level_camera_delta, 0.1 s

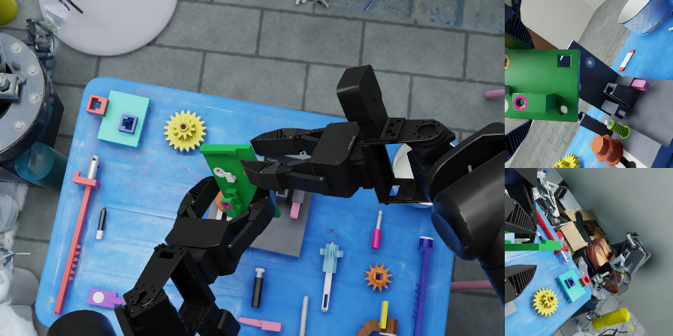R 4 864 195, -87 48 12, 37 48 80, 35. L -14 914 174, 38 48 79, -87 48 13, 75. Camera 1089, 0 98 21, 100 0 0

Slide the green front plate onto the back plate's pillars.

R492502501500500501501 L500500500500500500458
